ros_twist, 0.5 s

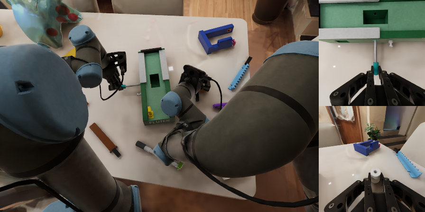R 632 -34 19, 80 -36 -48, -41 -91 0, 30. L 527 322 36, 4 -15 -99, -97 -26 0, 17. Camera 84 12 758, 45 15 -88, 16 -98 -8

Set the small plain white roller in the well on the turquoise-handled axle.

right_twist: {linear: {x: 0.001, y: 0.000, z: 0.011}, angular: {x: 0.00, y: 0.00, z: 0.00}}
right_gripper: {position: 0.000}
left_twist: {linear: {x: 0.000, y: 0.000, z: 0.000}, angular: {x: 0.00, y: 0.00, z: 0.00}}
left_gripper: {position: 0.000}
